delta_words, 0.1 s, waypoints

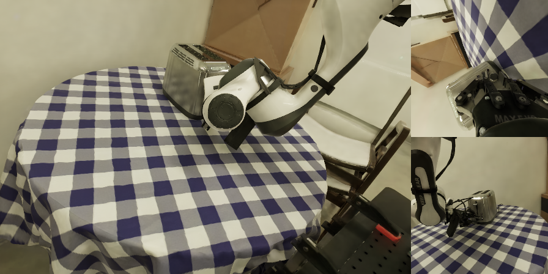R 118 375 717, 10 47 88, -43 81 -39, 36. Camera 426, 12 56 82, 98 -22 0

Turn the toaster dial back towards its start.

R left 2 down 4 away 1 tipright 1 close 36
